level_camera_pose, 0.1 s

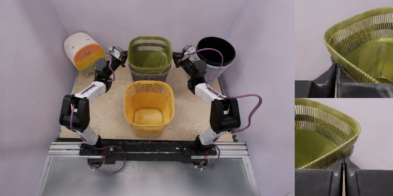R 150 633 641, -61 -21 76, 79 -18 58, 0. L -107 633 649, 61 -21 77, 79 21 -57, 0. Camera 952, 1 88 48, 100 -1 0
R537658410439479576579482558000 L473658412561479577579521443000

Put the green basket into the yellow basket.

R534642406434473570575475561000 L478641407566472569575526439000
